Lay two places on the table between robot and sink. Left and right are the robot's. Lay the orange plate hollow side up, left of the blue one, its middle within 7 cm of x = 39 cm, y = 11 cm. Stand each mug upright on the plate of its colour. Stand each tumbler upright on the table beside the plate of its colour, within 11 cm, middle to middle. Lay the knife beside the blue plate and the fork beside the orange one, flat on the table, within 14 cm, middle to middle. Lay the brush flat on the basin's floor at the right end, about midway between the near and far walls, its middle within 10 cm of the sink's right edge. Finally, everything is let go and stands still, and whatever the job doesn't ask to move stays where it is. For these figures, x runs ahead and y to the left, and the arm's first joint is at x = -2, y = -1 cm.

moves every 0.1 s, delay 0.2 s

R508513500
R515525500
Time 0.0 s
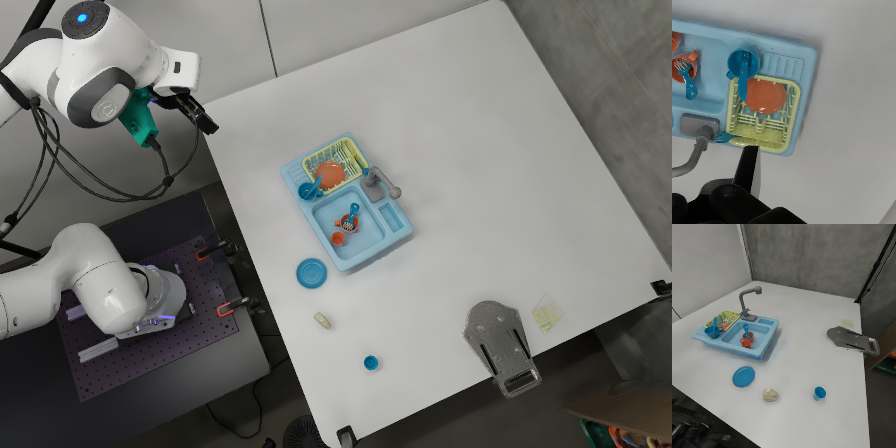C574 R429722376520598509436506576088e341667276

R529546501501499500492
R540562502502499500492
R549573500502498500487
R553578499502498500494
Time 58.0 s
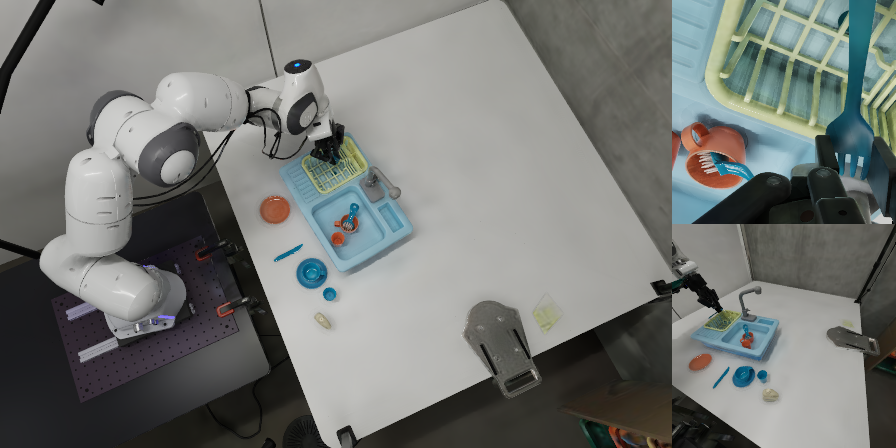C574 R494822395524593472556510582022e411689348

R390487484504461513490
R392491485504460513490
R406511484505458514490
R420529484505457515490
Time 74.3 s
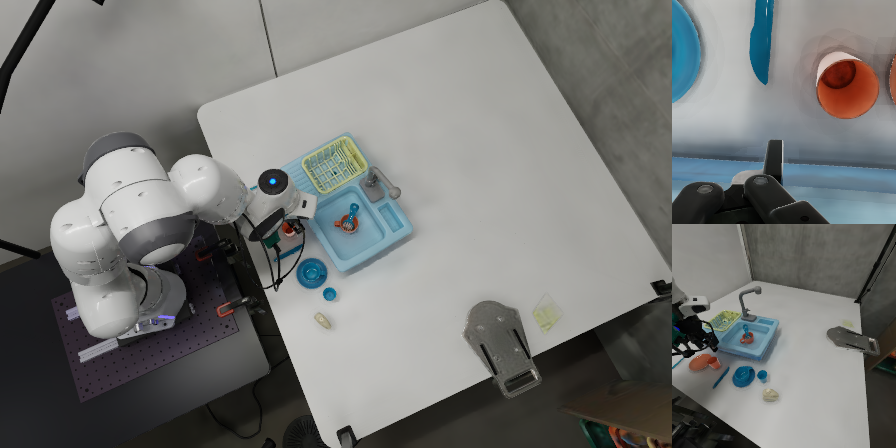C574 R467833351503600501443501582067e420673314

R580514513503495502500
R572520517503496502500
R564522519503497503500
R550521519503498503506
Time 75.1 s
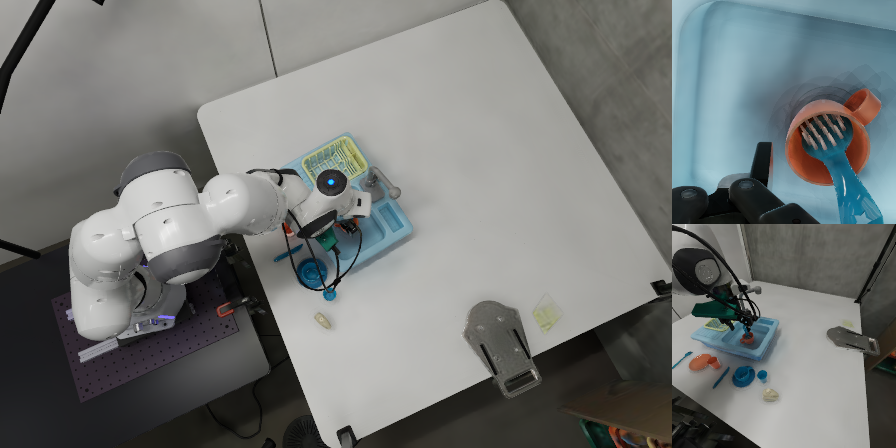C574 R503830349507600501435503576076e431681309

R507509513503501503500
R504509512503501503500
R503508512503501503500
R502508512503501503500
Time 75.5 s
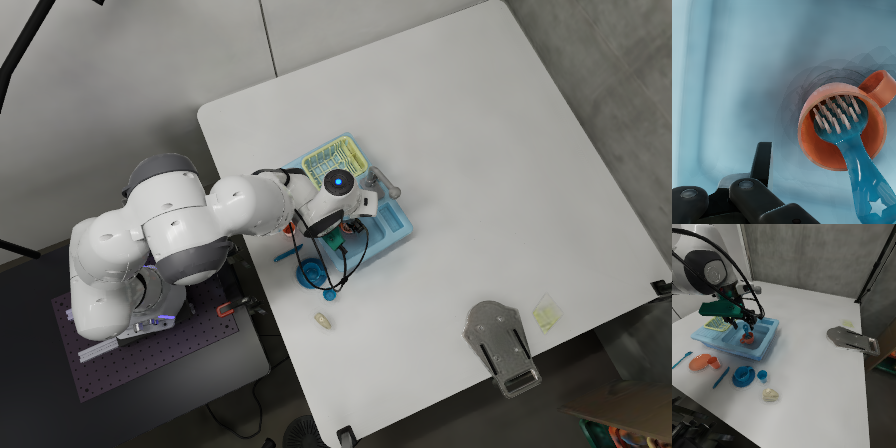C574 R507831350507600502435503576076e433683309

R503508512503501503500
R503508510502501503500
R503506506
R502504503
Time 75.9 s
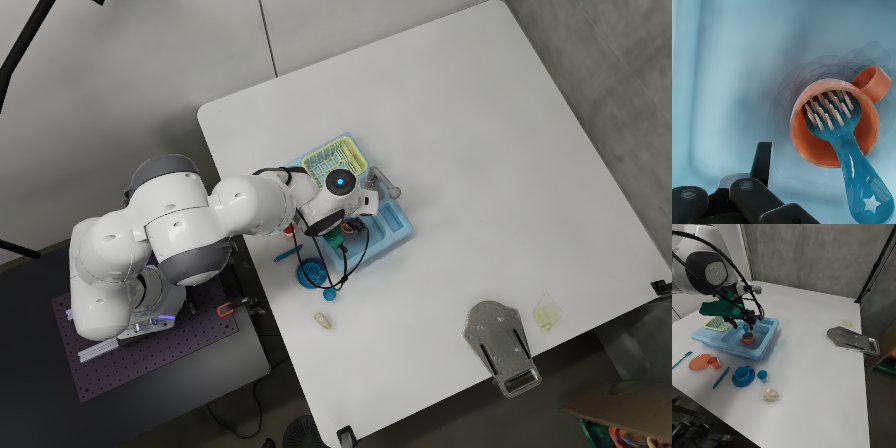C574 R507832352506600503435501576076e434684309

hold
hold
R499498499
R498498499
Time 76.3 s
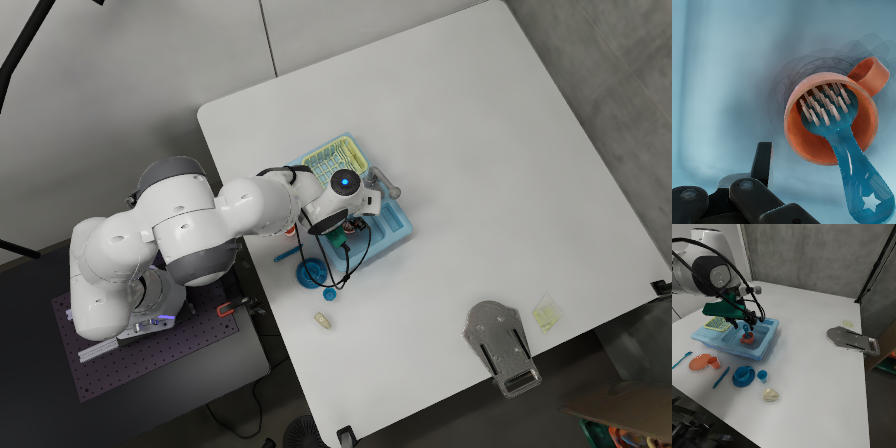C574 R508834353504600504436499576076e436686309

R498498499
R498498499
R498498499
R498498499
R498498499
R498498499
R500510499500502500500
R501523500500504500500
R502537500500506499500
R505548501500508499500
R509548503500508498500
R512543505500507498500
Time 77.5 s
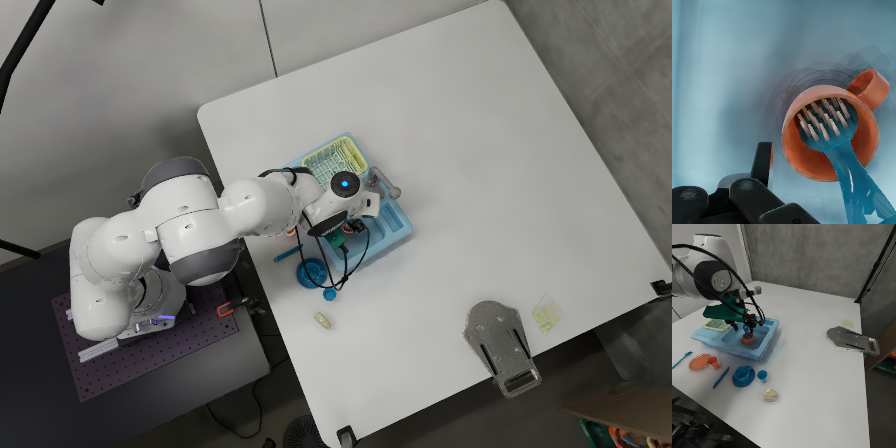C574 R506838352503600504437499578076e437688309

R513533505500506497500
R514524505500505497500
R513516504500504496500
R512510504500503496500
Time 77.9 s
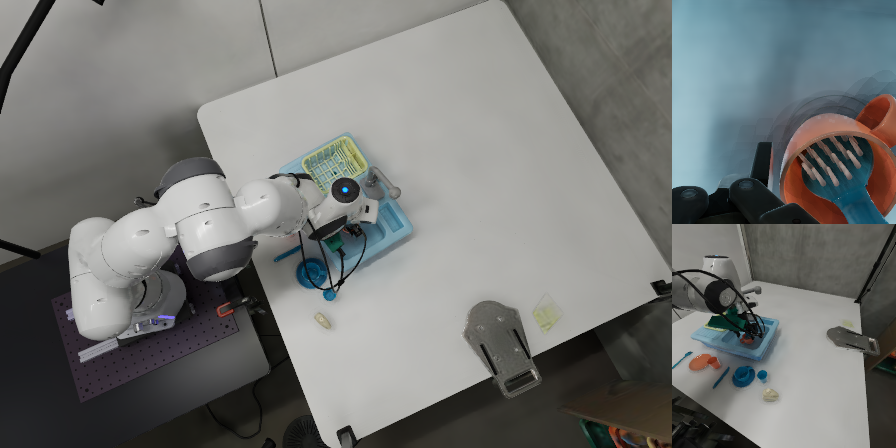C574 R506848352502600503441498581076e442694312

R510508503501503497500
R509507503501502497500
R508506502501502497460
R506506501501502497460
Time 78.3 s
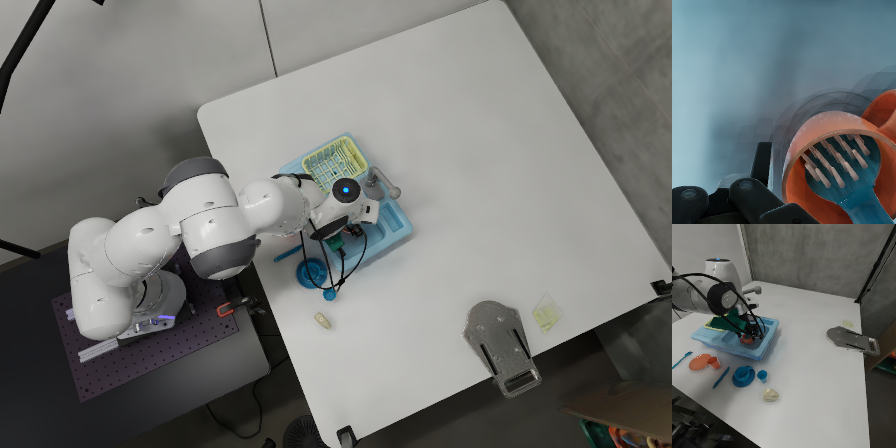C574 R507849353502600503442499582076e443696313

R505506501500502498460
R503505501500501498460
R502504501500501499460
R502504501500500499460
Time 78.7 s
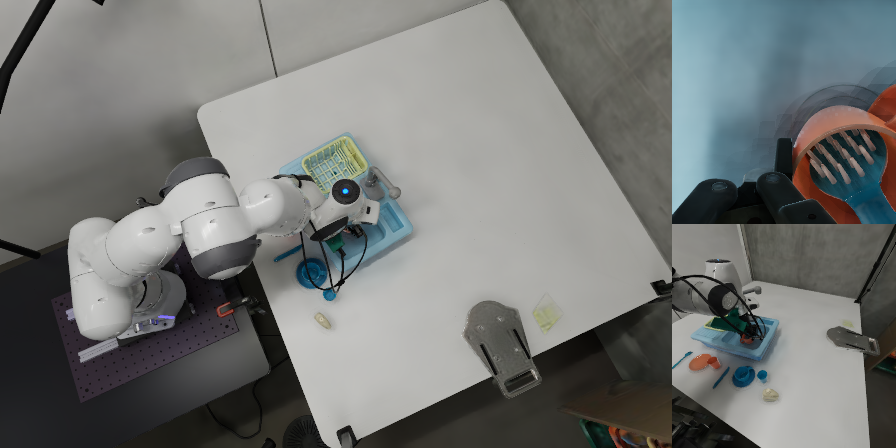C574 R508850353504600504443499582058e443696313

R502504500500500499460
R501504500
R501504500
R500504500
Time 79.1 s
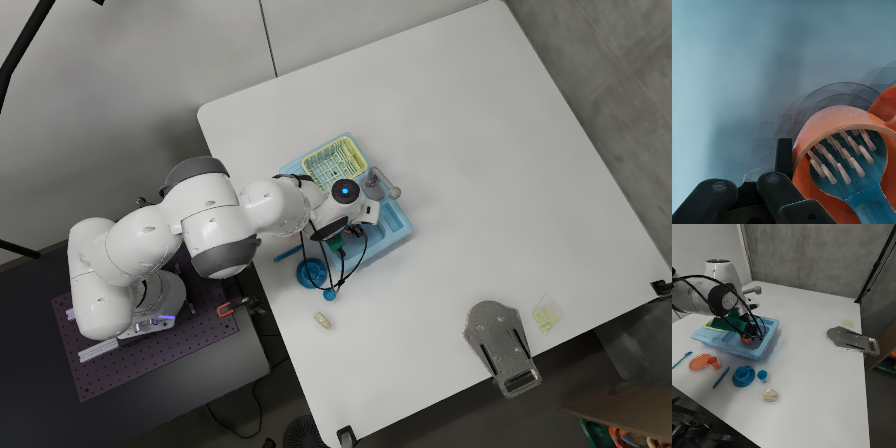C574 R508850353504600504444499583058e443696313

R500504500
R500504500
R500504500
R500504500
R499504500
R499494499
R498483499
R498464499
R498445499
R486425500
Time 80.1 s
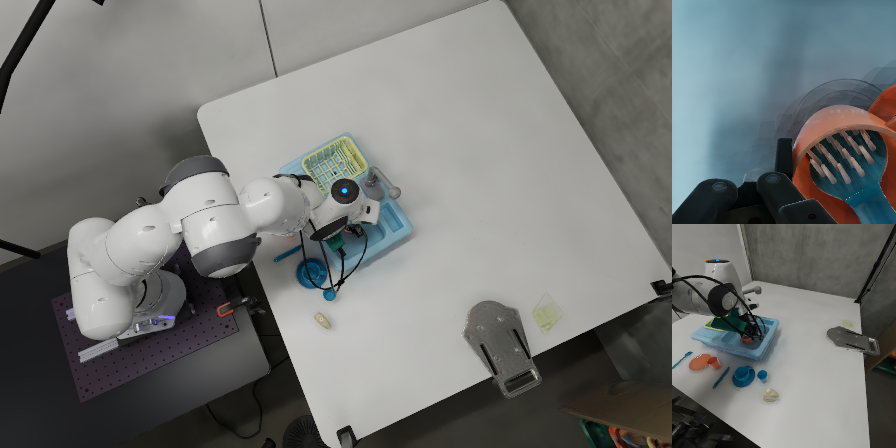C574 R509849353505600504444500583058e442696314

R469412500
R437428502499500503490
R411450503498500503490
R392472503498500503490
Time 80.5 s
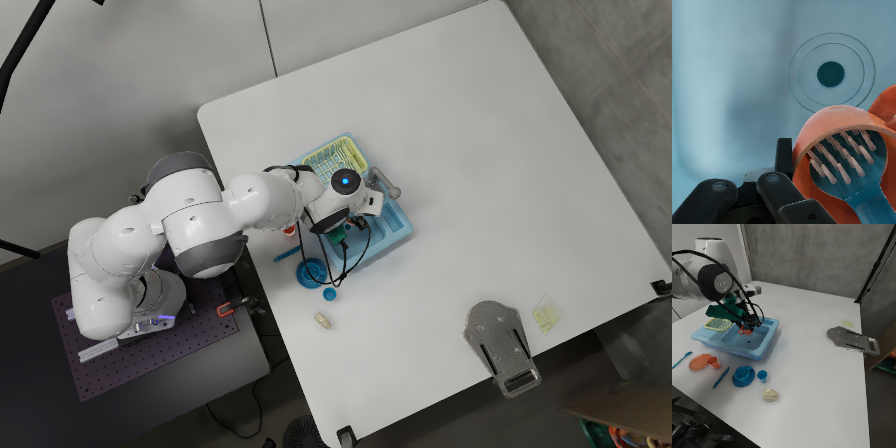C574 R510835356508600505444500583058e436688313

R386484505498500503490
R387487505
R392486504
R396488503
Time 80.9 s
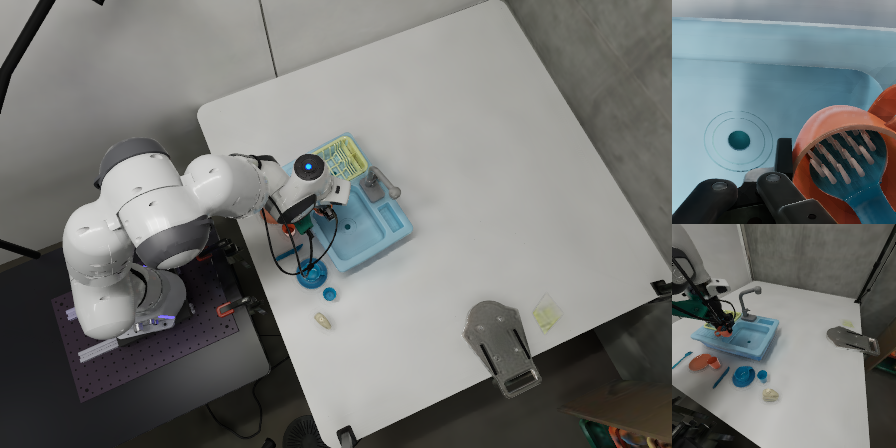C574 R484829361504600504444499583058e424676314

R399490502
R423512501
R446534502
R476547501
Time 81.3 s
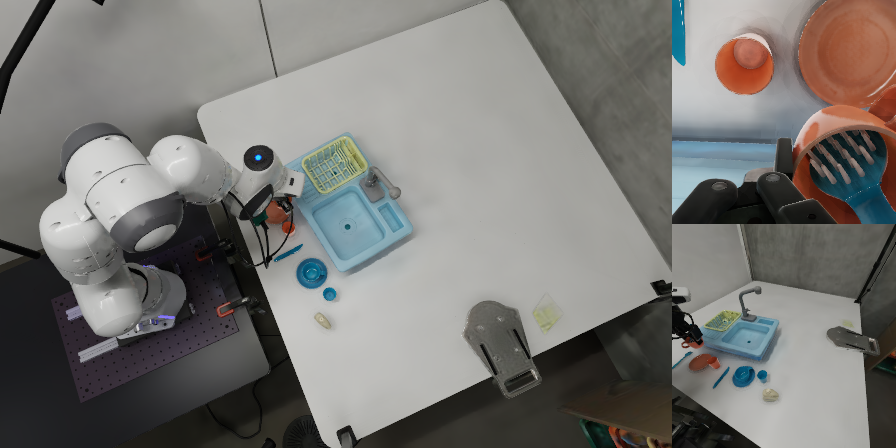C574 R458830366503600504444498583058e414671318

R496555501
R506552501
R511546502
R509536503
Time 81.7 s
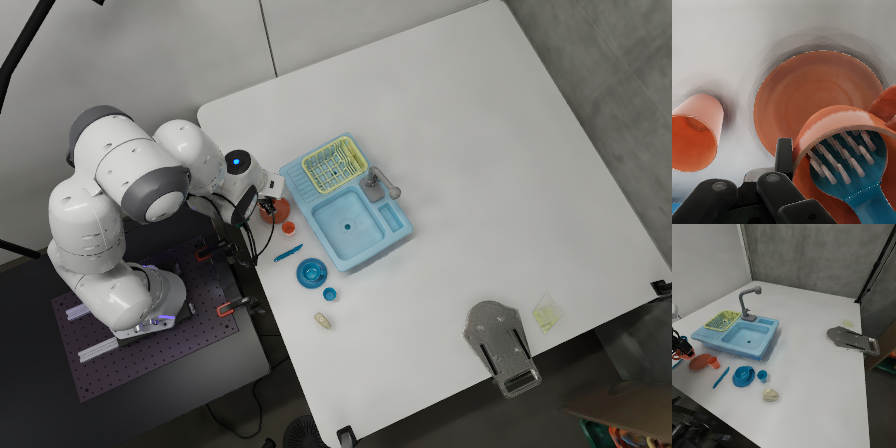C574 R445842368505600504445499583058e414677331

R505527503
R502518503
R500512502
R500507502
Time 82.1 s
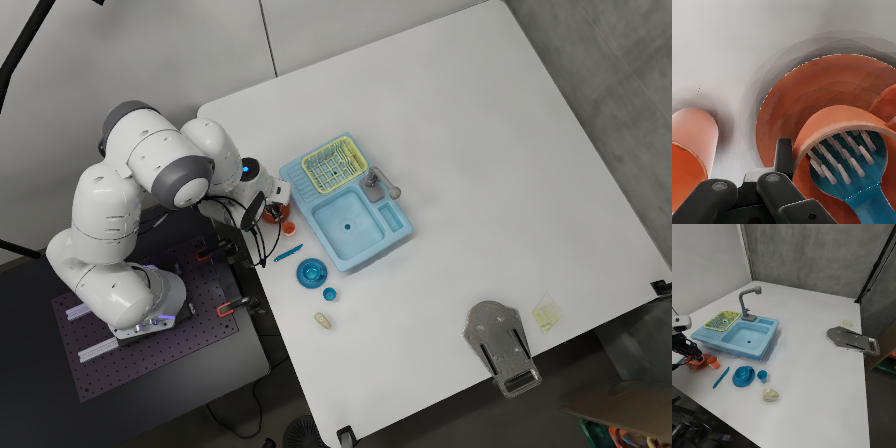C574 R447854368505600503445500583058e420688340

R499504501
hold
R499498500
R498497500
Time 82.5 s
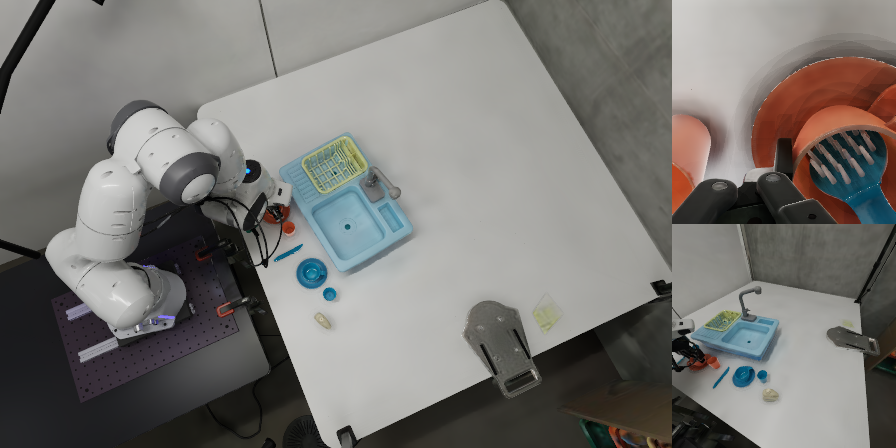C574 R448858369505600503444500583058e421691342

R498497500
R498497500500499500518
R498498500500499500518
R498498500500499500518
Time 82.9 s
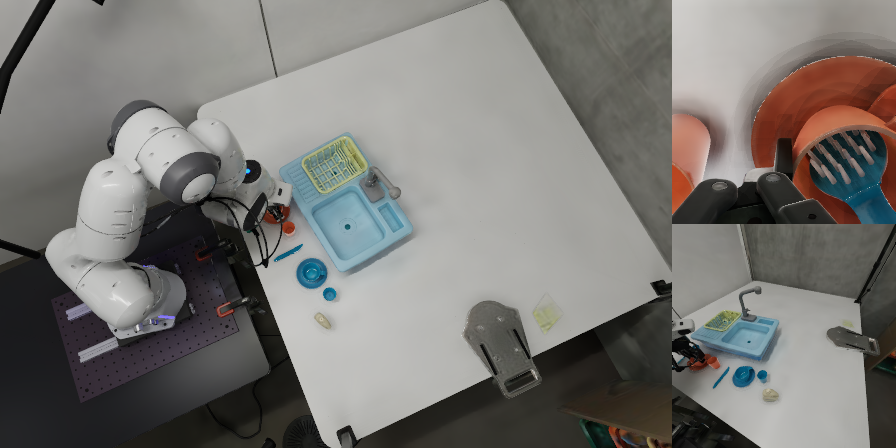C574 R448858369505600503444500583058e421692343

R498498500500500500513
R499498499
R499498499
R499498499
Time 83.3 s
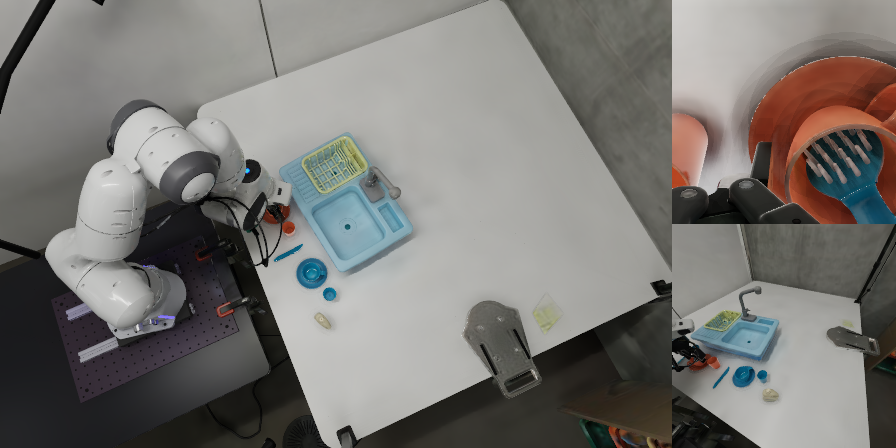C574 R447858369505600503444500583077e421692343

R499498499
R499498499
R499498499
R499498499
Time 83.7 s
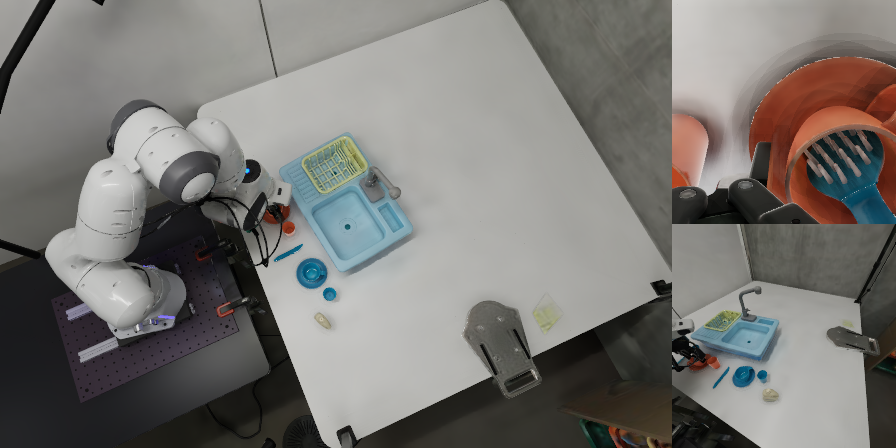C574 R447858369505600503444500583077e421692343

R499498499
R499498499
R499498499
R499498499
R499498500
R500498500
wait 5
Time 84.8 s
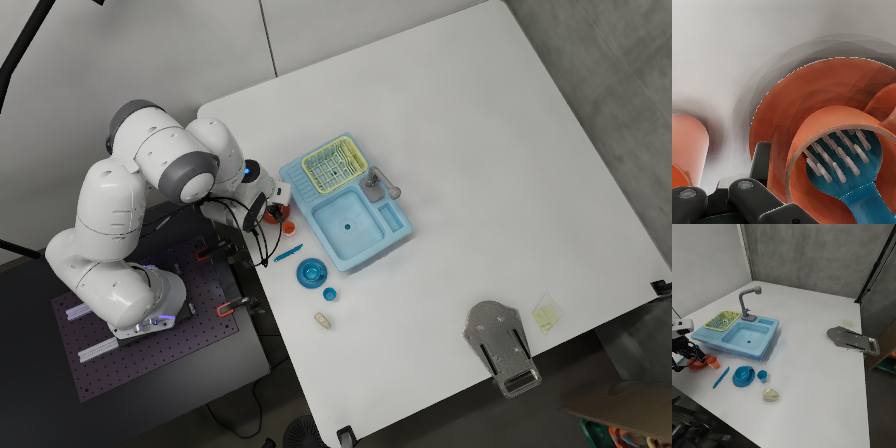C574 R447857369505600503444500583077e421691342

R500486500
R500471500
R501458502501496499496
R500450503501492498500
R501456508502481495482
R502465512503471491486
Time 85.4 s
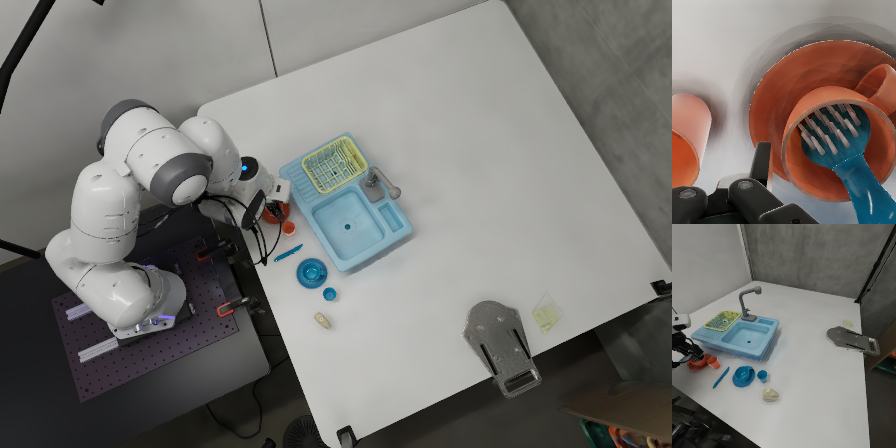C574 R448851370507600505443500582075e418686340

R503476513503469490479
R503484515504469490488
R502491513504475492492
R504495510503479493500
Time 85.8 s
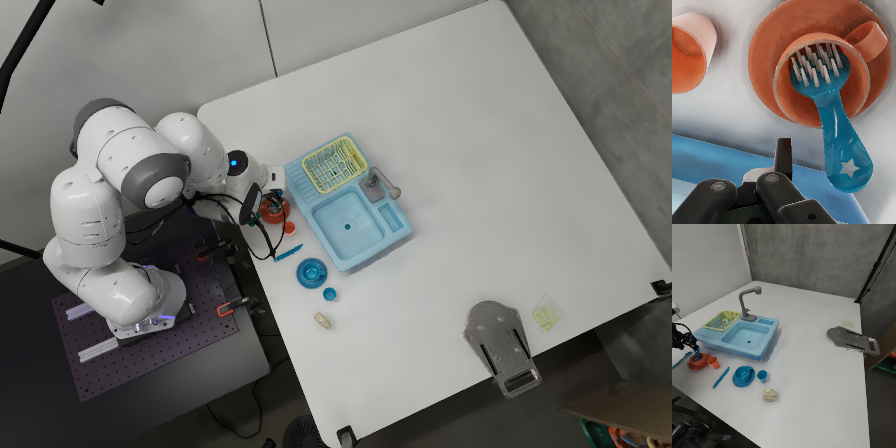C574 R449840374513599511425502566056e411679336

R505498506502485495494
R505501504501489496494
R504503502500492497495
R504504501500495498500
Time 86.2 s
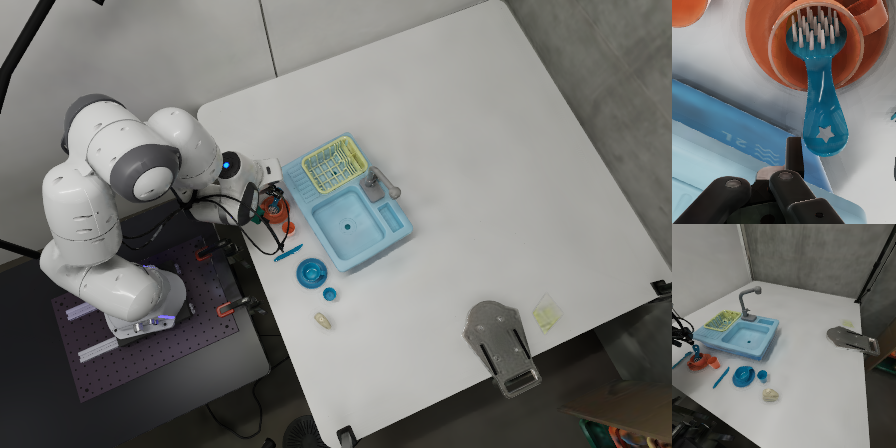C574 R449837377516597517415505553049e408679339

R504505501500496499500
R504506500500497499500
R505506500500497499500
R505506500
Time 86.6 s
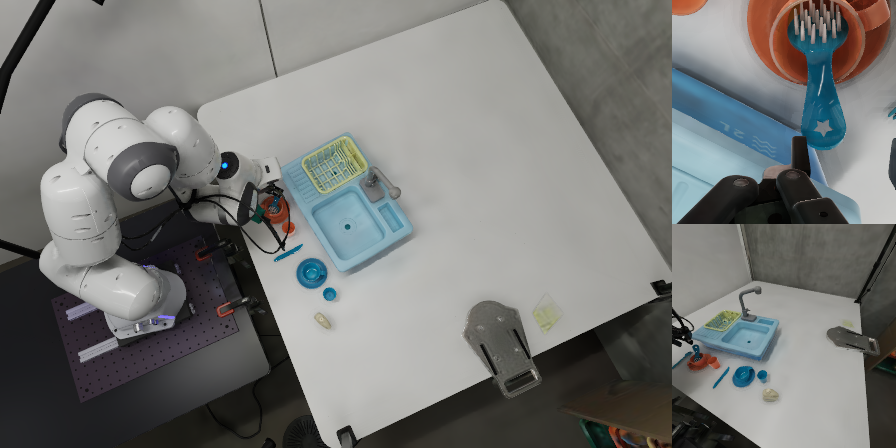C574 R449836378517597518413506549044e407679339

R504505501
R504503502
R504502503
R504500503
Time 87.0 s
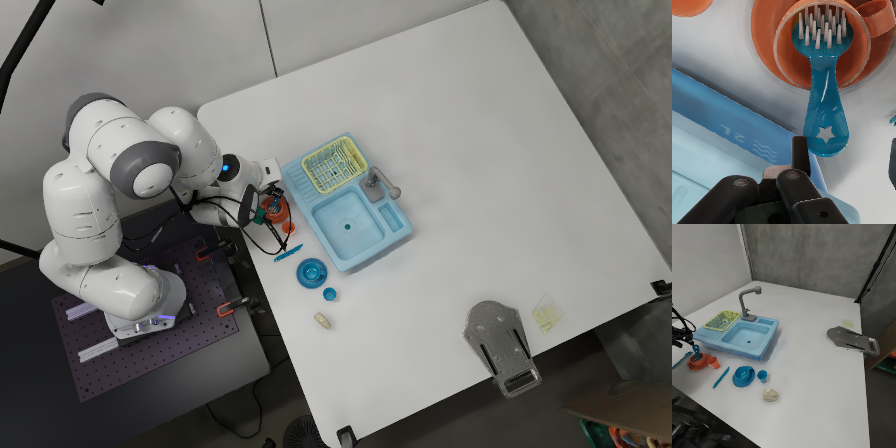C574 R449837377517597518412506547044e407679340

R502500502
hold
hold
hold
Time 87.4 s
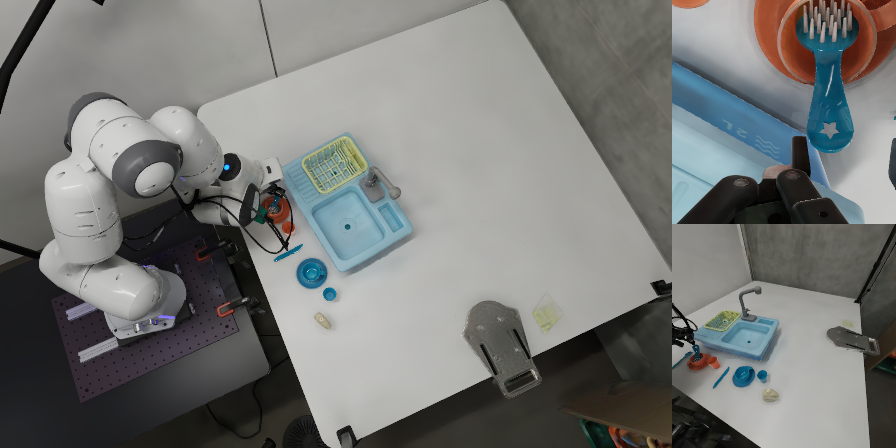C574 R450838378517597519412507546044e408680341

hold
R502512501
R504525502500501500500
R505532504
R505535506500501500500
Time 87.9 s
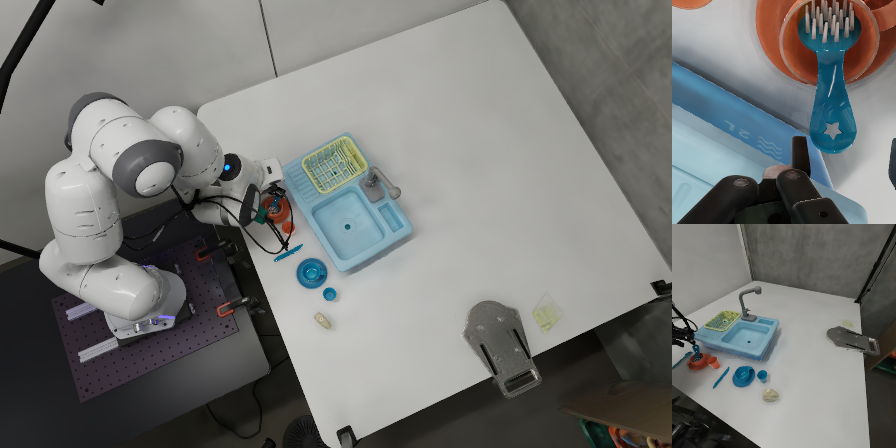C574 R450838378517597519412507547044e408680341

R504529507
R502522507
R501513507
R500506506
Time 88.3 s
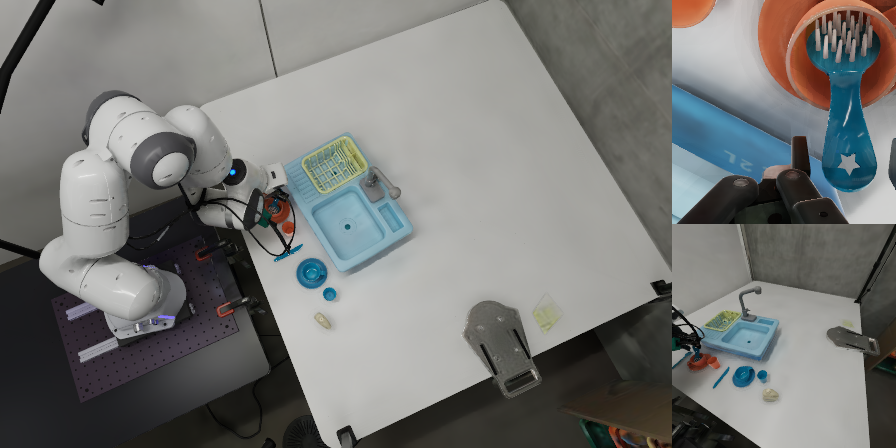C574 R452847378518597518413507548044e411688347

R499502505
R498500505
R497498504500500501460
R497498504500500501460
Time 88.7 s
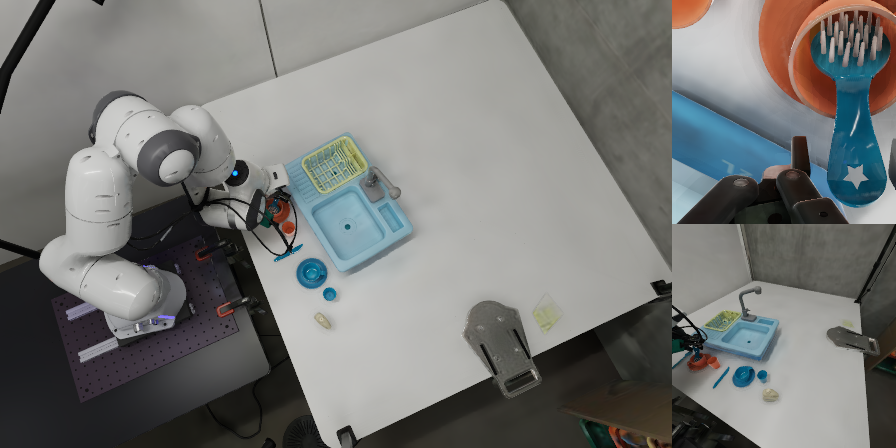C574 R453849378518597518413507548044e412691349

R497498503500501501460
R498498501500501501468
R498498501500501501475
R498498501500501501475
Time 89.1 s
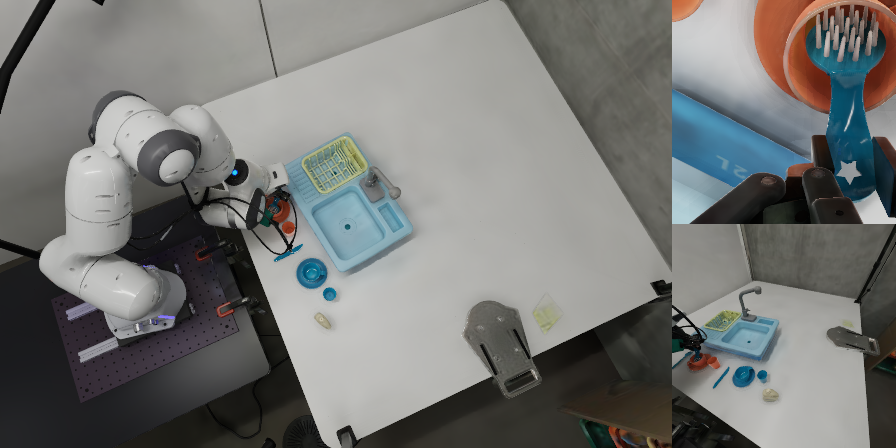C574 R453849379518597518412507548026e412691349

R498498501500501501475
R498498500
R498498500
R498498500
R498498500
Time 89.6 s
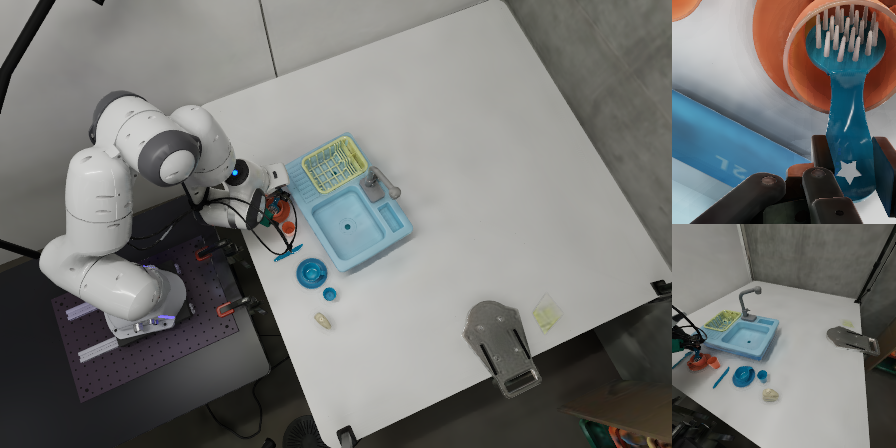C574 R453849379518597519413507548025e412691349

R499498499
R500498498
R500498498
R500498498
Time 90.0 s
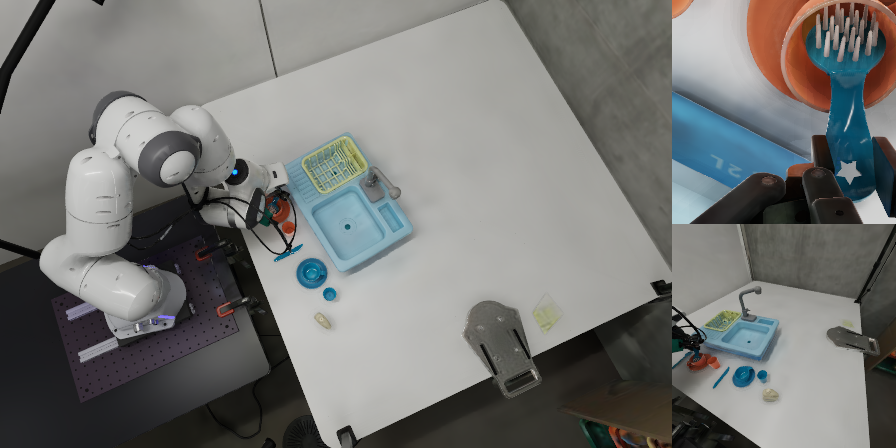C574 R452849380517597519413506548025e412691349

R499499498
hold
R499500498
R499500498
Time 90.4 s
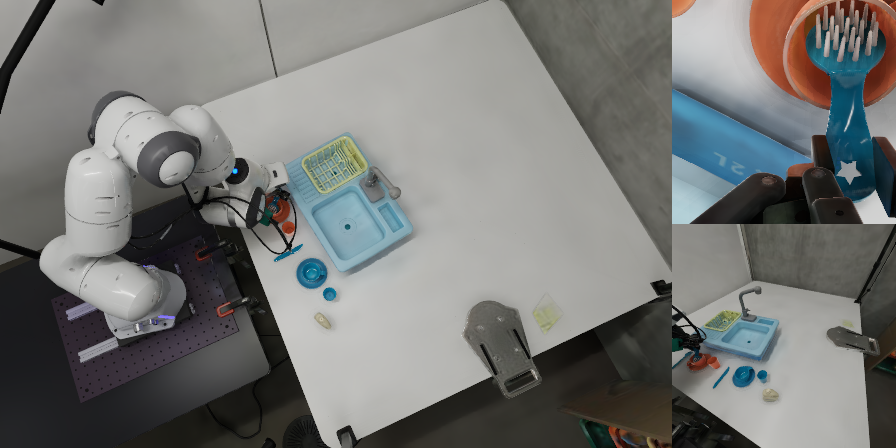C574 R452849380517597518413506549025e412690348

R498489498
R497478498
R498460499
R499445499
R502427497499503501490
R503415495499505502490
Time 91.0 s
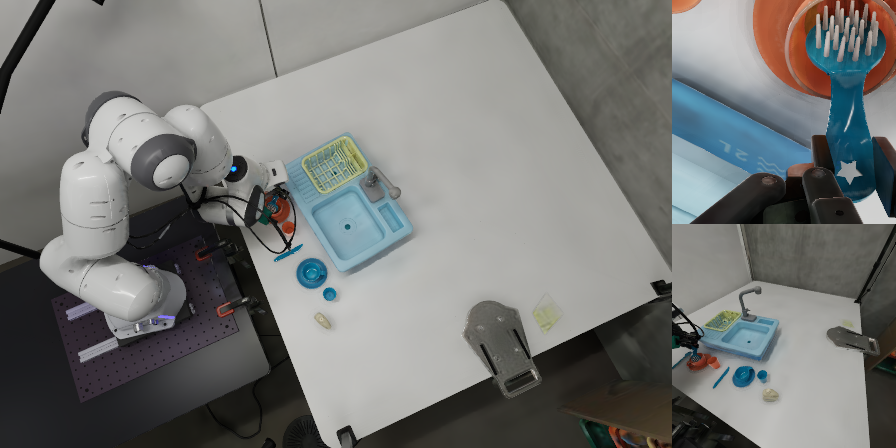C574 R452846379517597518413507549025e411687346

R528428480498508502490
R552446465497508502490
R572471452497508502490
R578492452497508503490
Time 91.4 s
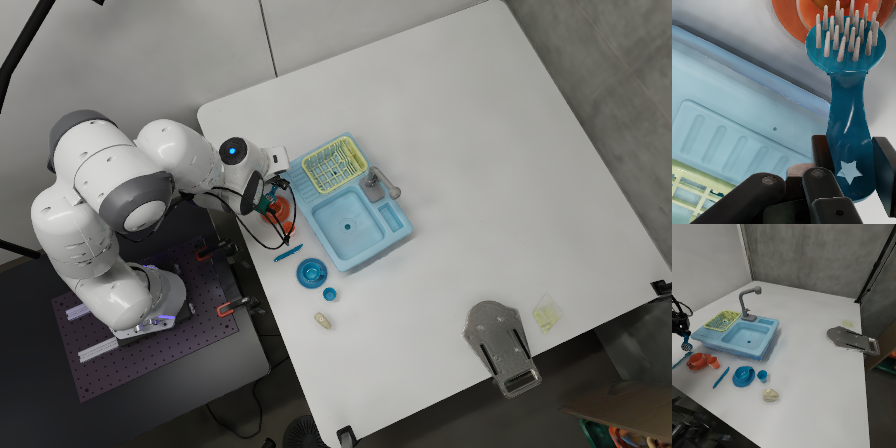C574 R457824378516598515416506554025e409670323

R580504459498507504490
R581509468499507505490
R584512473500507505490
R586514474500507505490
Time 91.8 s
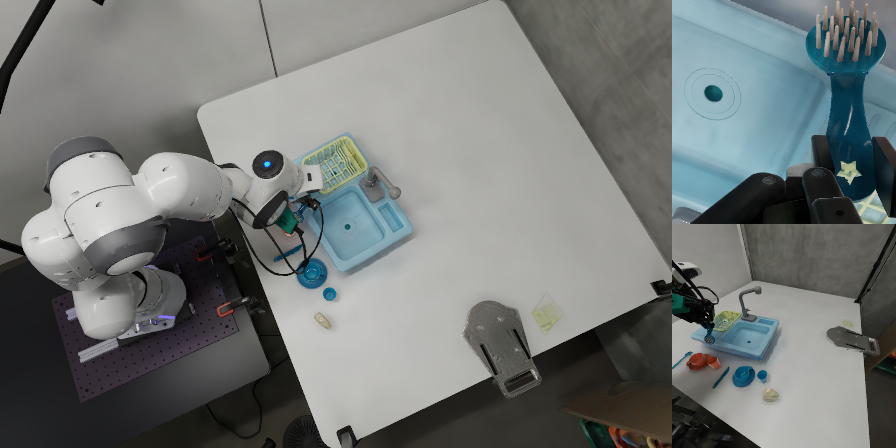C574 R480816359517598508422508562025e412667309

R585522476500508505490
R584530477500508505490
R562552490500507505490
R541571500500507505490
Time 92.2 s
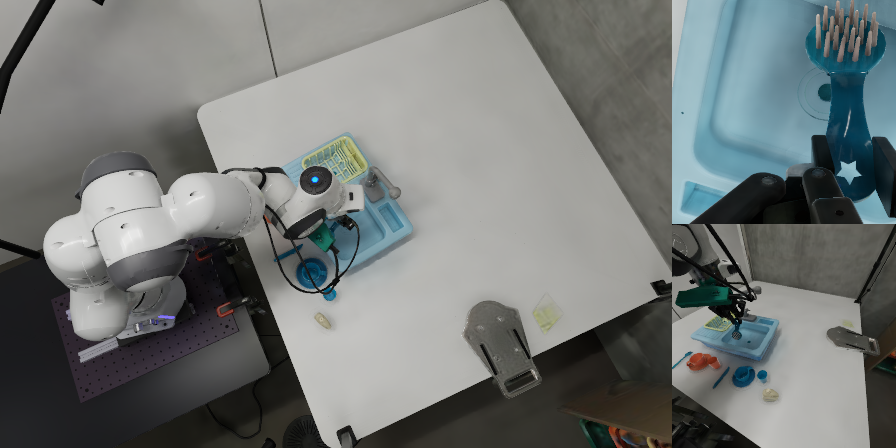C574 R504816346514599503428508569025e422673304

R522578510501504504490
R514577516501502502490
R517565520503501498490
R520554521505501494490
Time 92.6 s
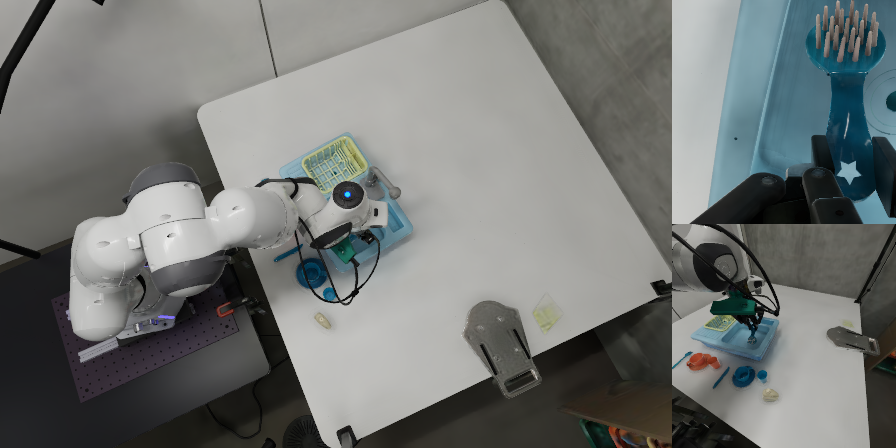C574 R514830341509600501432505573025e434683305

R520544518505501493490
R518538515505500493490
R515532513504500494490
R513528511503500494490
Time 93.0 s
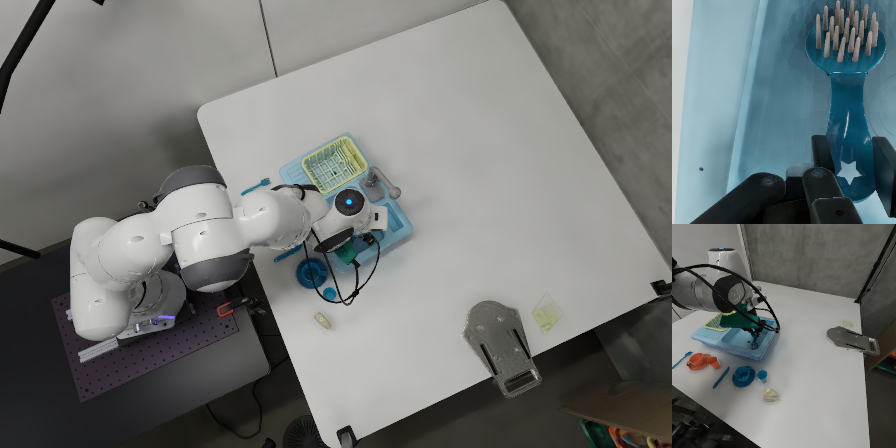C574 R516842344511599504433504574025e441692307

R511526510503500495490
R509525509502500496490
R508522508502499496490
R507520507501499497490
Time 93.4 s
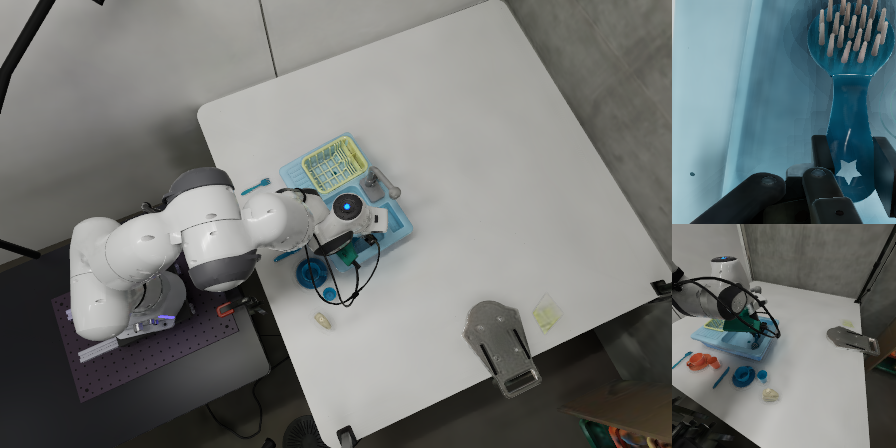C574 R518846346515599508434504575025e444696308

R506519507501499497514
R506518506501500498513
R506518506501500498513
R505517506500500498506
